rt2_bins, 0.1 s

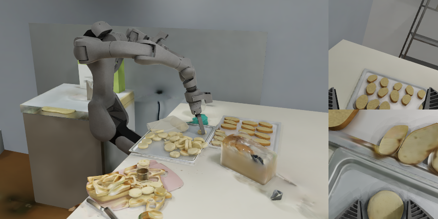R 537 114 22, 24 11 -96, 38 -92 0, 60. L 352 328 369, 94 0 -34, 11 -95 30, 119. Camera 972 -1659 803, -33 88 -34, 94 35 0

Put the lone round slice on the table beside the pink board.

0 128 128 128 128 128 128 123 128 128 128 128 128 128 3
